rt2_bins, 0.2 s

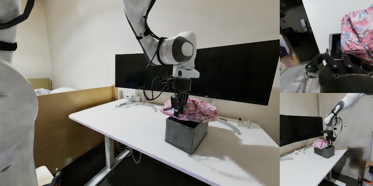R 529 -145 184, -1 1 -100, 98 -21 -1, 42. Camera 17 -253 374, 82 53 -19, 55 -84 2

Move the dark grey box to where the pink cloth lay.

0 128 128 123 128 128 128 135
